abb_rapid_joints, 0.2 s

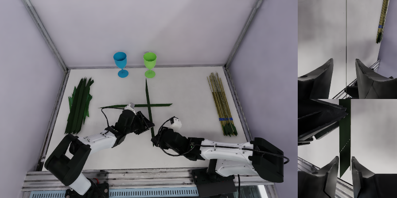R joints 60 66 26 -1 22 67, 191 -50 103, 70 42 -58, -4 -79 -61, 21. L joints -43 96 43 18 11 -61, 272 -27 96, 47 -69 -56, 0 -63 77, 37. Camera -132 26 985, 54 -7 -84, -14 -99 -1
T_ROB_R: MoveAbsJ [59.6,65.6,26.5,-0.8,22.3,66.8], vmax, fine, tool0;
T_ROB_R: g_MoveTo 20.7;
T_ROB_L: MoveAbsJ [-42.7,95.9,43.1,17.7,11.4,-61.3], vmax, fine, tool0;
T_ROB_L: g_MoveTo 36.7;

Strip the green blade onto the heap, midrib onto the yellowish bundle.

T_ROB_R: MoveAbsJ [59.7,66.0,26.7,-1.4,22.0,66.7], vmax, fine, tool0;
T_ROB_R: g_MoveTo 15.9;
T_ROB_L: MoveAbsJ [-42.7,95.9,43.4,17.5,11.4,-61.5], vmax, fine, tool0;
T_ROB_L: g_MoveTo 35.6;
